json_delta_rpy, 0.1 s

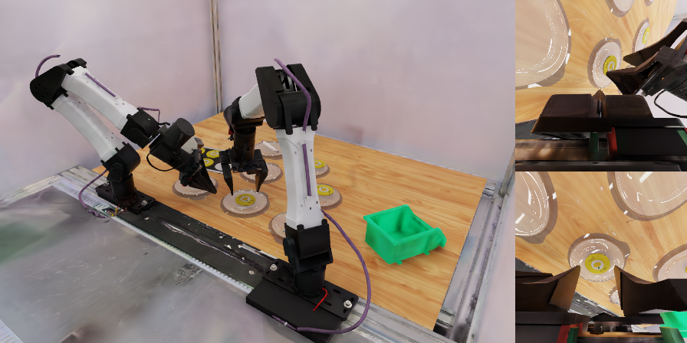R 206 23 46, 18 22 -96, 76 -65 -1, 72. L 132 79 61, 58 -45 -68, 36 -60 71, 0. Camera -532 -560 621, 71 51 -49, 59 -81 0

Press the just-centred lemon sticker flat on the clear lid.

{"right": {"rotation": {"roll": 0.0, "pitch": -0.2, "yaw": -0.1}, "grip": 0.75}, "left": {"position": {"x": 3.9, "y": -3.6, "z": -1.6}, "rotation": {"roll": -0.7, "pitch": -0.3, "yaw": 0.0}}}
